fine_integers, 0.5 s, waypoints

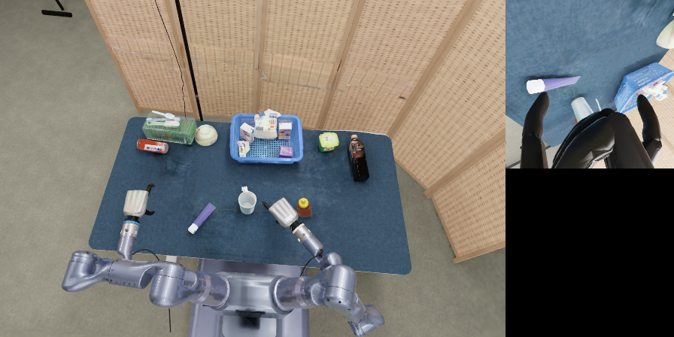R 329 -62 142, 5 55 -83, 59 66 47, 90, tips -37 79 130, -49 152 135, -46 76 90, -56 72 72, -63 75 51. L 348 431 176, 41 -54 -73, 89 4 46, 96, tips 30 74 132, 43 155 135, 39 78 82, 46 79 64, 56 80 46. Camera -110 17 1359, 47 1 -88, 4 -100 2
32896,-6187,14248,-9129,-27361,-8528,8955,-3743,7886,12952,-4891,15195,13498,-4573,7570,8972,-5608,7246,7219,-6346,7477,5055,34814,43077,17610,17776,16080,-863,9594,3038,7418,13183,4349,15527,13550,3855,7806,8239,4641,7852,6377,5628,8016,4611

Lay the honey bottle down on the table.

31167,-8242,15021,-7331,-31563,-6653,9602,-3732,7925,12928,-4898,15144,13506,-4573,7570,8972,-5608,7246,7219,-6345,7477,5054,34814,43077,17610,17776,16081,-863,9536,3038,7417,13183,4348,15532,13549,3855,7806,8239,4639,7852,6375,5627,8015,4611
